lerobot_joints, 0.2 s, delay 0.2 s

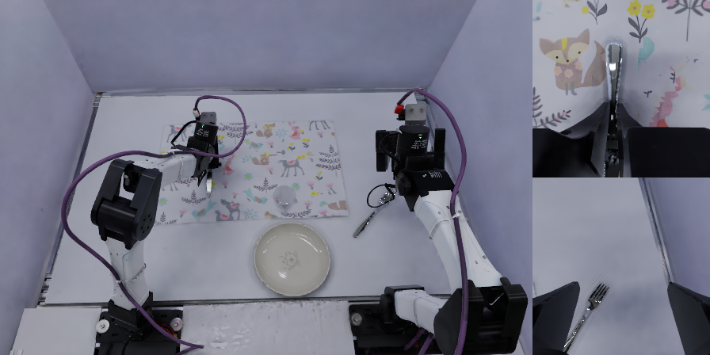R joints 2 67 55 -22 23 -6, 342 -358 208, 78 -37 -50, -23 -92 31, 90. L joints -21 117 73 -5 -14 -16, 471 160 20, 69 -1 -72, 1 -100 2, 10. Camera -164 11 949, 52 -2 -85, -3 -100 1
{"right_j1.pos": 2.3, "right_j2.pos": 67.0, "right_j3.pos": 54.9, "right_j4.pos": -21.5, "right_j5.pos": 23.4, "right_j6.pos": -6.0, "right_grip.pos": 100, "left_j1.pos": -21.3, "left_j2.pos": 116.5, "left_j3.pos": 72.9, "left_j4.pos": -4.9, "left_j5.pos": -13.7, "left_j6.pos": -16.4, "left_grip.pos": 11}

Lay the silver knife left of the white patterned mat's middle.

{"right_j1.pos": 2.3, "right_j2.pos": 67.0, "right_j3.pos": 54.9, "right_j4.pos": -21.5, "right_j5.pos": 23.4, "right_j6.pos": -6.0, "right_grip.pos": 100, "left_j1.pos": -20.3, "left_j2.pos": 116.3, "left_j3.pos": 71.8, "left_j4.pos": -3.0, "left_j5.pos": -15.2, "left_j6.pos": -17.1, "left_grip.pos": 0}
